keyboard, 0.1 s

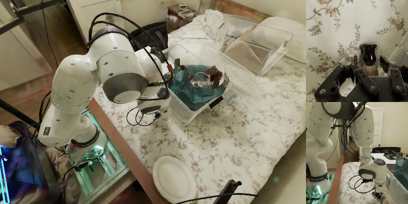R 49 883 515, -1 97 25, 34 -23 91, 55. Camera 901, 0 83 56, 100 0 0

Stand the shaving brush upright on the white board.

> f1 x1
